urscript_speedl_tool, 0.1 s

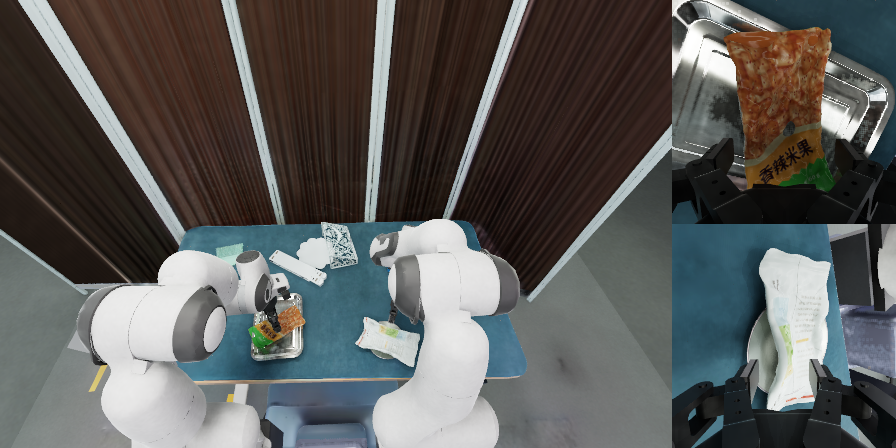R 175 1041 457, -20 79 -58, -27 -61 -75, 44. L -249 1059 450, 9 98 -18, 45 -20 -87, 85. Camera 1118, -2 76 65, 100 3 0

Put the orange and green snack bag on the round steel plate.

speedl(in_tool([0.000, 0.000, 0.000, 0.00, 0.00, 0.00]), a=5) # right
rq_move(124) # right
speedl(in_tool([0.003, -0.001, -0.004, 0.00, 0.00, 0.00]), a=5) # left
rq_move(0) # left
